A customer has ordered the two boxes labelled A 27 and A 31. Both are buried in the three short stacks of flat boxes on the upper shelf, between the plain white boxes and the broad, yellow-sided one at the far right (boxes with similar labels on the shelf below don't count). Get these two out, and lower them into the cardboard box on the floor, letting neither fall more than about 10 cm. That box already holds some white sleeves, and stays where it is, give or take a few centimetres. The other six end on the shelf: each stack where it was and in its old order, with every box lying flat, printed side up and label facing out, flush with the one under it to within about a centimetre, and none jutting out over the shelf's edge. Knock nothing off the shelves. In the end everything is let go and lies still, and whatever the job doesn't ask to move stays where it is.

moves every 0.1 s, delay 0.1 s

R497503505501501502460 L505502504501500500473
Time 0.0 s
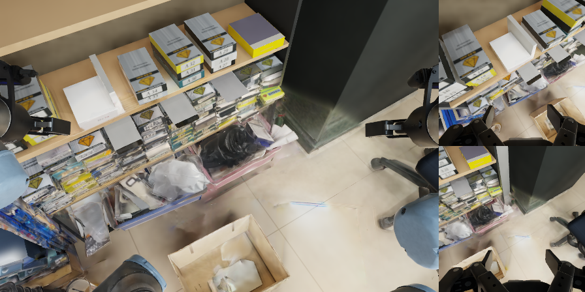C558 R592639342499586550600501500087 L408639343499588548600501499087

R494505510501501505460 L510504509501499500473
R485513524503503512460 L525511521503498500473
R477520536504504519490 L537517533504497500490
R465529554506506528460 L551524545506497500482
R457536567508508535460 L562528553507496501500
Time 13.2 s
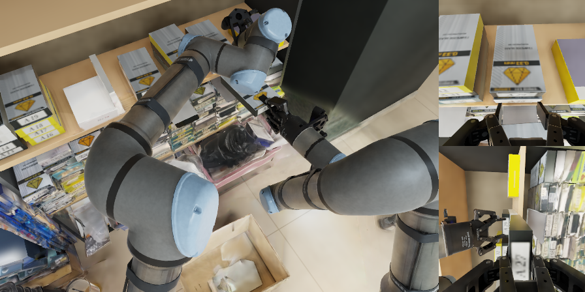C558 R539680400437512577512599495028 L510674434469580552586500551060

R552499488495474482490 L475496455506507502500
R545501490495474483490 L459497455507509503500
R533506487495475484490 L447498454509510503500
R523511485495476485490 L439498454510511504500
R507520478496478486490 L436499454510512504500
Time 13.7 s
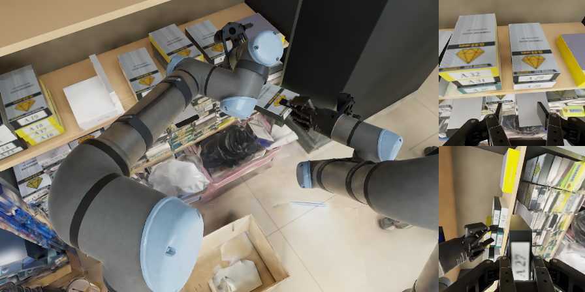C558 R550681397424527559530595495028 L500673422472575560590499544060

R495528473496478486490 L435499453510512504500
R475540464496480487490 L434499453510512504500
R460550457496481487490 L434499453510512504500
R446560449496481487490 L434499453510512504500
R436567444496481487490 L435498453511512504500
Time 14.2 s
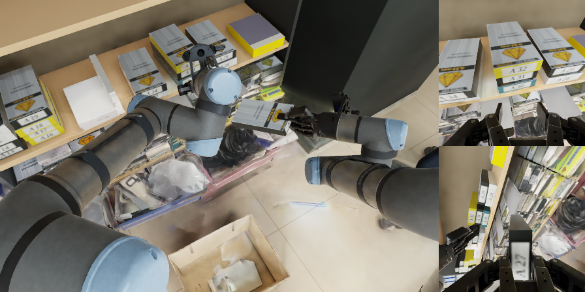C558 R545692387418540541544590499028 L480672408477567570595499532060

R432571441496481487490 L439498456510511504500
R429573440496481487490 L442498458510511504500
R432573440496482488490 L454499466508509503500
R436571441496483488490 L464499474506507502500
R442569441497483488490 L477500483504504501500
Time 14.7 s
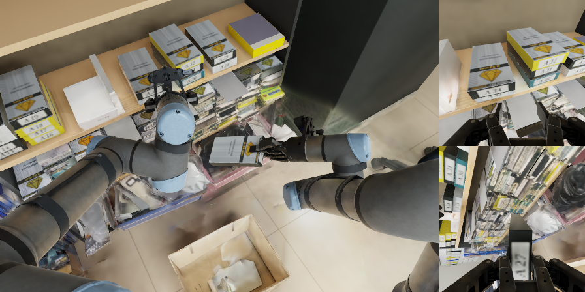C558 R524713369418552523555583506028 L463672396483559579598500522060

R448568440497484488490 L487500490502503501500
R455568438497483488490 L493501495
R460569436496483488490 L497501497
R467570433496483488490 L498501499
R472570430496482488490
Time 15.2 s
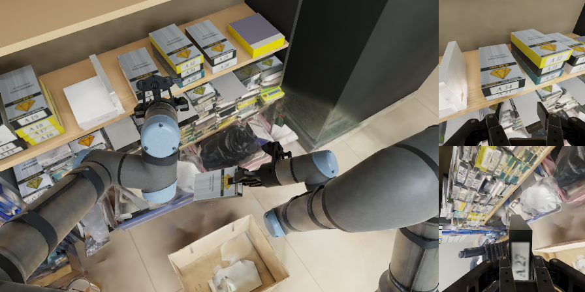C558 R509733351423563507563576514028 L460672394484557580598500519060

R479572426496482487490
R484574422496481486490
R489577418496480486490
R492579414496480485490
R495577415496480486490
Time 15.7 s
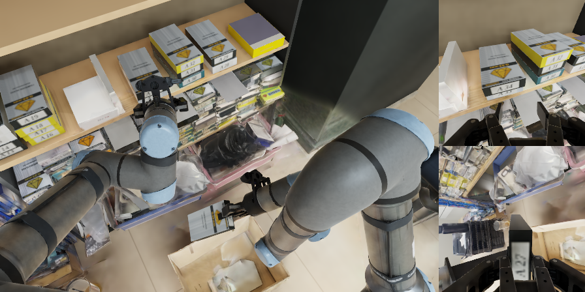C558 R503755328432573491569568525028 L460672393484557580598500519060

R496575416496481486490
R498566426496483488490
R499558435497485489490
R500545451497489492490
R500534463498492493490
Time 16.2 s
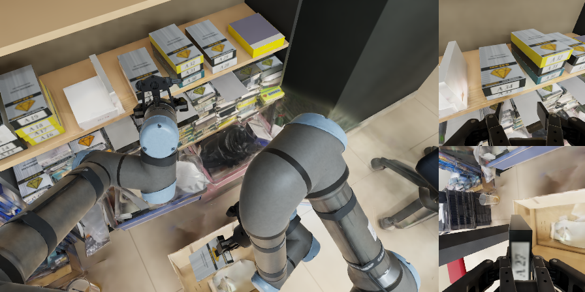C558 R502776304446580476572559536028 L460672393484557580598500519060

R501522477499495496490
R501514486499497497490
R501508492
R501505496
R501503497
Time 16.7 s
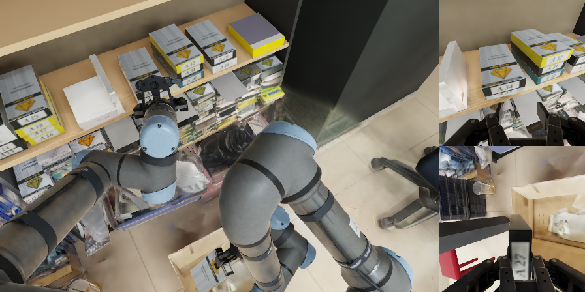C558 R502779300449582474572558538027 L460672394484557580598500519060

R502503498
R502502499
R501502499
hold
hold
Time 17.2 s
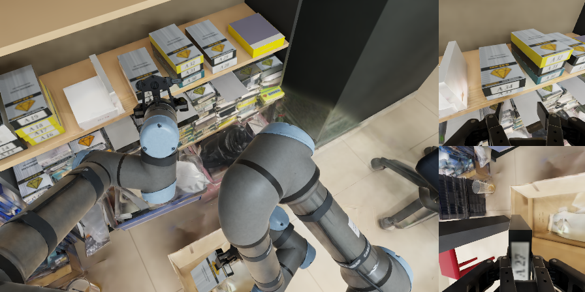C558 R502780299449582473573557538027 L460672394484557580598500519060

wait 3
R501506501
R502513501
R506533502
R510551502
R514573503
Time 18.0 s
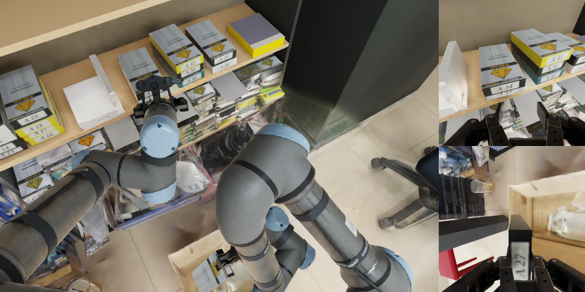C558 R504787300449582473573557538027 L460672394484557580598500519060

R517589503
R519601503
R521607503
R521610502
R522610502
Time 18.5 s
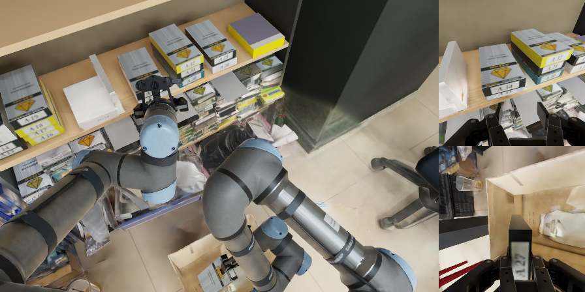C558 R509817301449582473573557538027 L460672394484557580598500519060

R520601502
R518591501
R513574501
R509559500
R506544500
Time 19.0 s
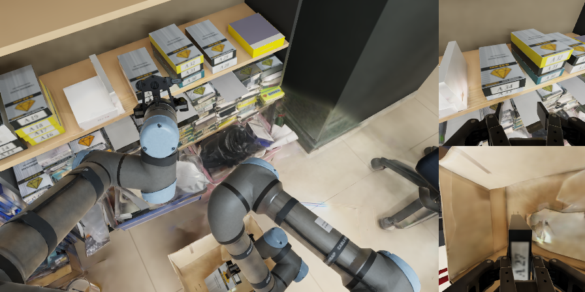C558 R513841301449582473573557538027 L460672394484557580598500519060

R503534500
R502522500
R501514500
R500507500
R500504500
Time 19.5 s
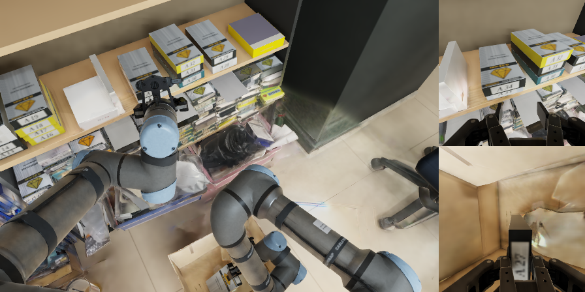C558 R514849301449582473573557538027 L460672394484557580598500519060

hold
hold
R500500501500500500540
R501500501500500500540
R501500501500500500540
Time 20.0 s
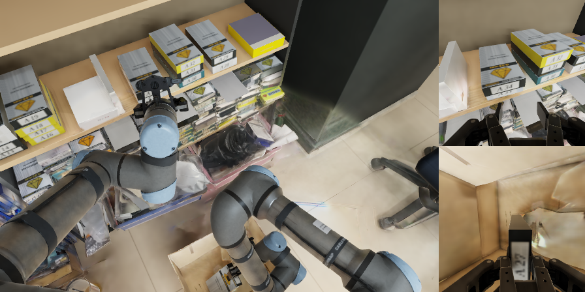C558 R514850301449582473573557538027 L460672394484557580598500519060

R502501501500500500540
R502502502500500500540
R503502502500500500531
R505505503500500500517
R508508504500500500511
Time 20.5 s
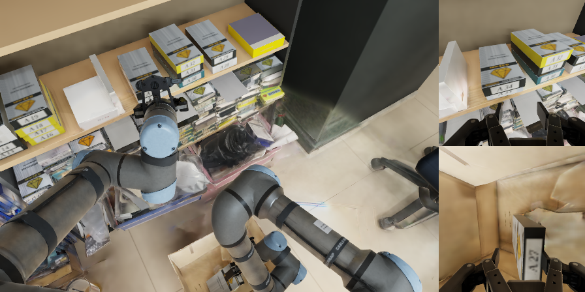C558 R515850302449582473573557538073 L460672394484557580598500519060

R513507506500500500508
R516506508
R517496508
R517487508
R512481506
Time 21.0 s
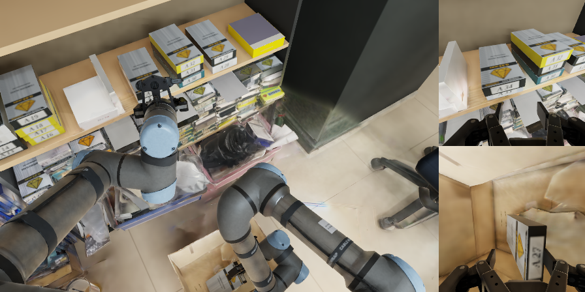C558 R519851304449582473573557538079 L460672394484557580598500519060

R507478504
R503482503
R501488501
R500492501
R500496501
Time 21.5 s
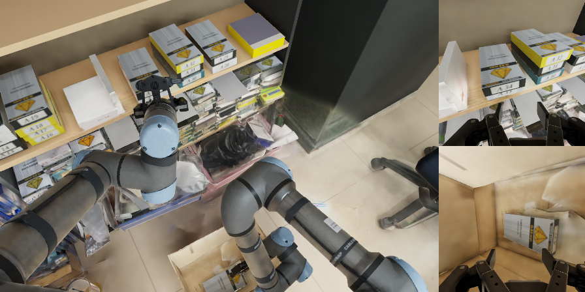C558 R521846305449582473573557538079 L460672394484557580598500519060

R500497501
hold
hold
hold
hold
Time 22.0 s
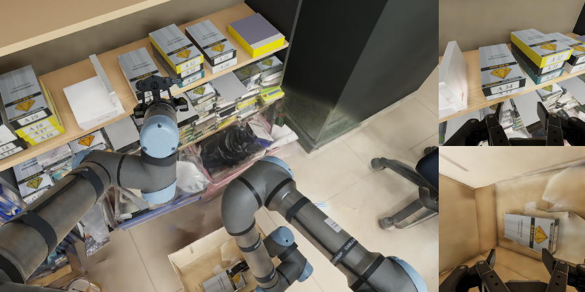C558 R521846305449582473573557538079 L460672394484557580598500519060

hold
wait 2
R497494499500500500460 L499501501498497499500
R495487498500500500460 L497502501495495498500
R488466495500500500460 L493505504488488496500
R481448493 L490508506482482494500
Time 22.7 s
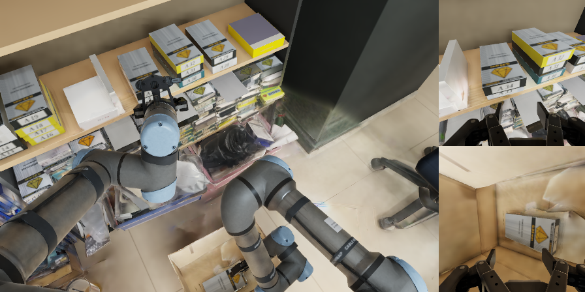C558 R520842304449582473573557538060 L459673394482561577597499523060

R473426491500500500460 L487510509478478493500
R467409489500500500460 L485511511476476492500
R464401488500500500461 L483509517480480493500
R464398488500500500461 L482506522484484495500
R467403492501501501470 L482504523490490497500
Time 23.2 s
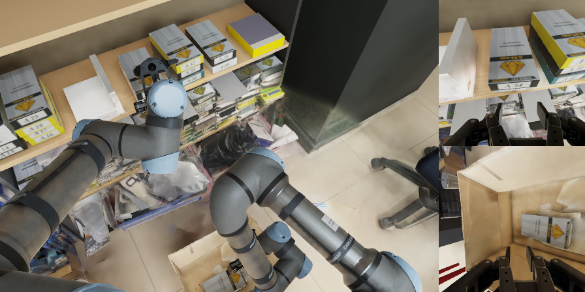C558 R510816302449582473573557538010 L455675398473577557590499543060

R471408497501502502483 L484502523494494498500
R477414507501504503500 L487501520497497499500
R481419515501506505500 L490501518
R487422529502508507500 L491501516
R491424539502511508500 L493501514
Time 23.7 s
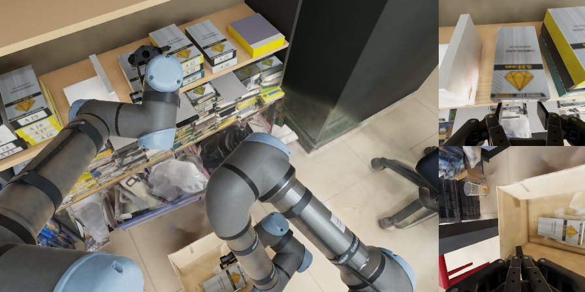C558 R503790305445580477572560535000 L451676404472580553588500547060

R495421553503514511500 L494501510
R498418564503516512500 L496500507
R501415573503518514500 L501500498
R504412578504519515500 L505500490
R507413579504520515500 L513500480
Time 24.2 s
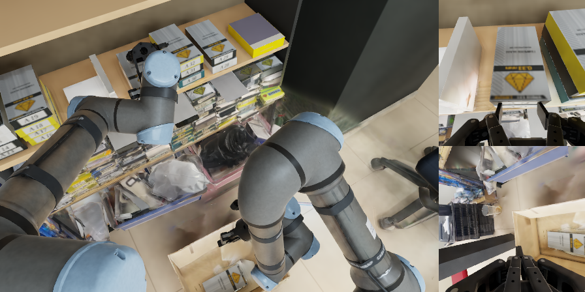C558 R502768321434574488570567526000 L450676405472580553588500547060

R511413578504520515500 L520500470
R517415575504519514500 L530500480504503502500
R522416573504519514500 L538499492507506503500
R529417570504518514500 L551498513512511505500
R535418568504518514500 L562497530516514507500
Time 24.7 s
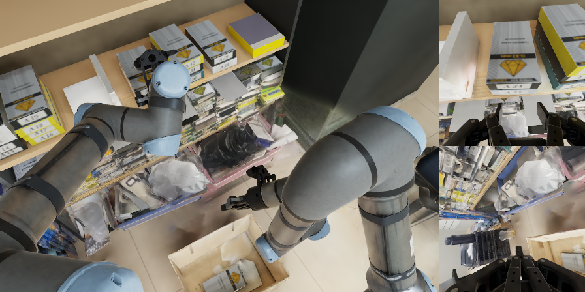C558 R506743344422563505563576515000 L458675400473577557590499544060

R543418566504518514500 L565498537517515507500
R550417564504518514500 L564498539517515507500
R557416563504518514500 L553497533515512506500
R562415563504519514500 L541498526511509504500
R565415562504518514500 L527499517508506503500
